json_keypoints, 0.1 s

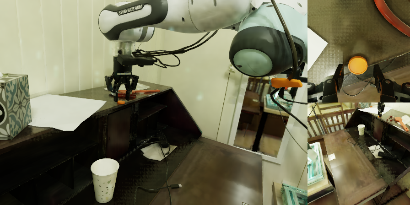R 720 -43 278, -2 -1 -100, -41 -91 1, 50. Camera 282 568 495, 41 -86 -28, -88 -46 10
{"arm": {"points": [722.3, -42.7, 397.9, 733.9, -11.5, 277.4, 705.4, -75.3, 278.4]}}

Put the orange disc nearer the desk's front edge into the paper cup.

{"arm": {"points": [721.7, -43.7, 392.4, 735.3, -11.5, 272.3, 708.5, -76.4, 272.4]}}
